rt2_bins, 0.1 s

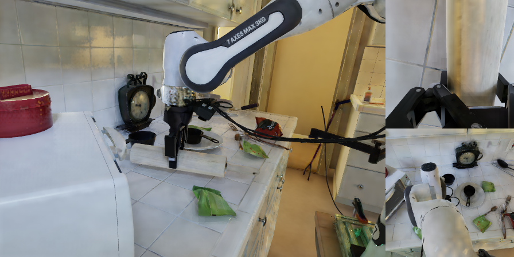R 574 24 44, 0 1 -100, -11 99 1, 59. Camera 323 639 360, 30 -90 -31, -94 -34 6

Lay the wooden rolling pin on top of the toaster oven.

0 125 136 143 132 128 117 138
